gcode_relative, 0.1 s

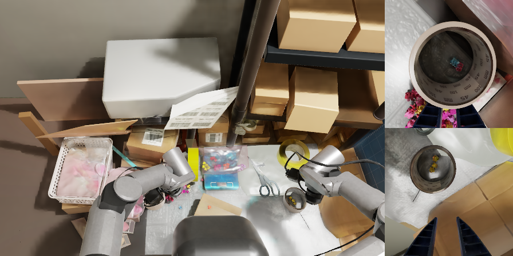R 344 -458 133, -2 -27 -96, 83 -54 13, 30. L 415 111 15, 5 26 -96, 69 69 22, 16. Camera 0 25 1307, 47 -2 -88, -2 -100 2

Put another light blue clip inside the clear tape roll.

T1 G91 G1 X0.0 Y0.0 Z0.0 A0.0 B0.0 C0.0 S30.1
T2 G91 G1 X0.1 Y-0.5 Z1.6 A0.0 B0.0 C0.0 S16.2
